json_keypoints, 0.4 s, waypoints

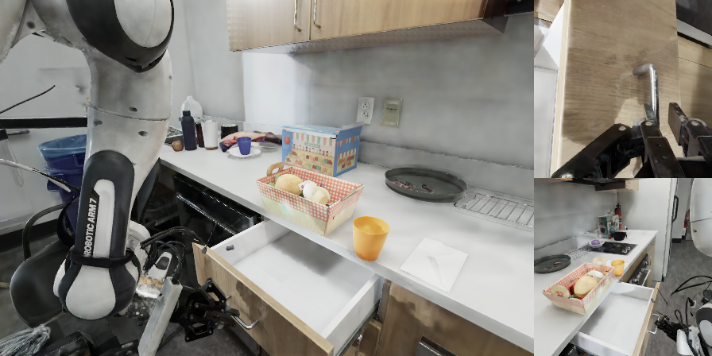R 402 35 82, 71 -49 -50, -58 -1 -82, 19. Camera 163 -341 587, 64 68 -36, 72 -69 -2
{"arm": {"points": [316.4, 94.3, 141.2, 413.4, 35.4, 97.6, 390.9, 34.9, 65.7]}}

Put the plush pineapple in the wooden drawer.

{"arm": {"points": [313.9, 98.7, 213.2, 425.0, 37.3, 187.9, 367.1, 41.3, 110.1]}}
